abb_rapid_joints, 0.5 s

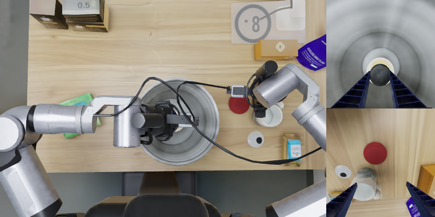R joints -89 -83 93 -98 -93 71 -138, 376 -377 154, 0 -8 -100, 100 -9 1, 103. L joints -92 50 -71 -119 91 58 90, 281 -73 236, -2 -52 -86, -100 3 0, 40. Camera 278 -12 1111, 5 -2 -100, -1 -100 2
T_ROB_R: MoveAbsJ [-89.4,-82.8,93.3,-97.9,-93.1,70.7,-138.4], vmax, fine, tool0;
T_ROB_R: g_MoveTo 102.8;
T_ROB_L: MoveAbsJ [-92.3,50.3,-71.1,-118.5,90.9,57.6,90.2], vmax, fine, tool0;
T_ROB_L: g_MoveTo 39.6;

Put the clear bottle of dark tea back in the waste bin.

T_ROB_R: g_MoveTo 103.4;
T_ROB_L: MoveAbsJ [-92.2,50.1,-71.2,-118.4,90.6,57.2,90.1], vmax, fine, tool0;
T_ROB_L: g_MoveTo 21.6;
